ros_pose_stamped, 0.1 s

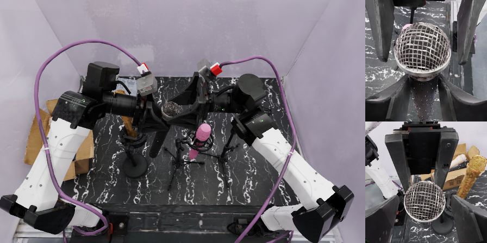R 245 31 433, -2 100 8, 98 3 -18, 71. L 234 55 388, 3 -95 -33, -98 -9 18, 37. Camera -82 4 899, 53 0 -85, 1 -100 1
right_pose: {position: {x: 0.2447, y: 0.0311, z: 0.4327}, orientation: {x: -0.517, y: -0.438, z: -0.465, w: 0.570}}
right_gripper: {position: 0.0714}
left_pose: {position: {x: 0.2341, y: 0.0545, z: 0.3884}, orientation: {x: 0.635, y: -0.509, z: 0.377, w: 0.442}}
left_gripper: {position: 0.0366}

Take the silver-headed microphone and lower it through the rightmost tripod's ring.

right_pose: {position: {x: 0.2440, y: 0.0312, z: 0.4325}, orientation: {x: -0.516, y: -0.440, z: -0.462, w: 0.571}}
right_gripper: {position: 0.0650}
left_pose: {position: {x: 0.2341, y: 0.0545, z: 0.3880}, orientation: {x: 0.635, y: -0.509, z: 0.377, w: 0.442}}
left_gripper: {position: 0.0000}
